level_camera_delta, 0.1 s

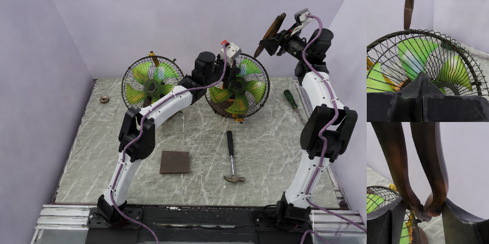R 313 513 746, -61 -9 79, 79 1 62, 46. L 199 588 657, 84 6 54, 54 2 -84, 0. Camera 872, -2 82 57, 100 3 0

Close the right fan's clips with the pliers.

R496509501496498501454 L500530497492500507500
